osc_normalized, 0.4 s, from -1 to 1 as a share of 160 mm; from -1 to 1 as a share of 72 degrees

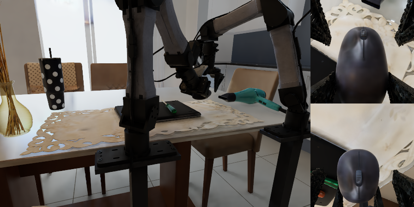R 297 -101 120, -8 9 -99, -82 -57 2, 94. L 265 -55 103, 44 -63 -64, -82 -58 1, 65. Camera -423 351 268, 92 -28 -26, -29 -96 0

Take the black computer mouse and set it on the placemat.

[0.000, -0.001, -0.001, 0.000, 0.000, 0.000, -0.99, -0.001, -0.002, 0.002, 0.000, 0.000, 0.000, 0.50]
